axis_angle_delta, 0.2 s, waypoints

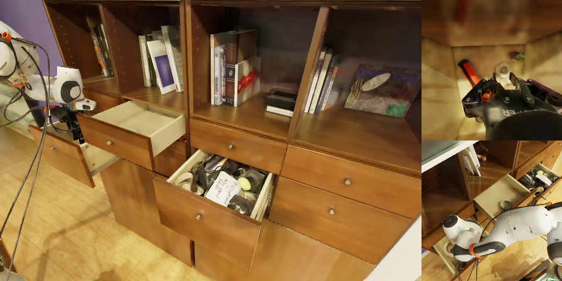R 485 397 -226, -14 8 -99, -2 100 9, 44. Camera 101 -595 320, 72 44 -53, 53 -85 2

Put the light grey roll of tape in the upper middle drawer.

position: 0.0 0.0 -1.5; rotation: -0.11 -0.93 -0.35 1.3; gripper: 4.4
